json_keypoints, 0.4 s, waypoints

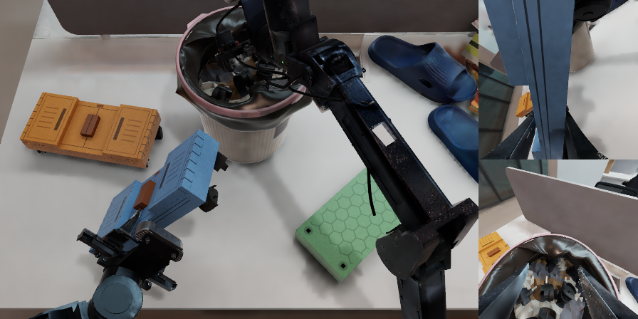R 536 5 314, 75 44 -50, 51 -86 0, 69. L 219 167 194, 93 -14 -33, -32 -71 -62, 30. Camera 3 -4 855, 45 2 -89, 2 -100 -2
{"right": {"points": [446.4, -47.5, 373.4, 513.5, 43.8, 313.7, 558.9, -33.0, 314.0]}, "left": {"points": [106.9, 183.2, 233.2, 210.8, 149.1, 177.9, 227.1, 184.8, 209.3]}}

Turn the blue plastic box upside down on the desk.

{"right": {"points": [445.9, -46.9, 373.8, 512.9, 44.4, 313.8, 558.5, -33.1, 314.1]}, "left": {"points": [107.9, 166.8, 257.5, 215.8, 129.3, 219.3, 220.3, 148.8, 218.4]}}
